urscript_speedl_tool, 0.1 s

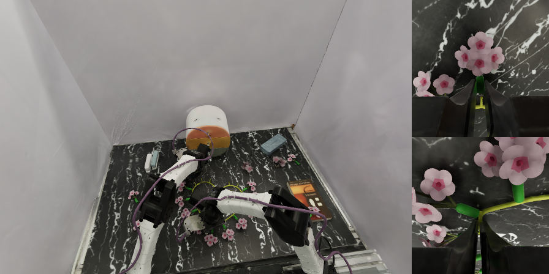R 22 877 318, -12 99 -6, -43 0 90, 5. L -104 862 551, -39 83 39, 71 1 70, 9. Camera 892, -2 72 70, 100 3 0

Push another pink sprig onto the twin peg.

speedl(in_tool([0.000, 0.000, 0.000, 0.00, 0.00, 0.00]), a=5) # right
rq_move(255) # right
speedl(in_tool([0.000, 0.000, 0.000, 0.00, 0.00, 0.00]), a=5) # left
rq_move(255) # left
